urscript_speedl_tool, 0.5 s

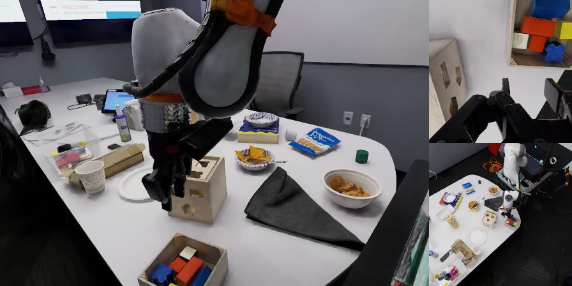R -111 312 410, -8 100 2, -43 -2 -90, 44. Camera 483, -3 42 91, 100 8 0

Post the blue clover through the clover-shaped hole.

speedl(in_tool([0.018, 0.104, 0.053, -0.01, 0.06, 0.07]), a=5)
rq_move(126)
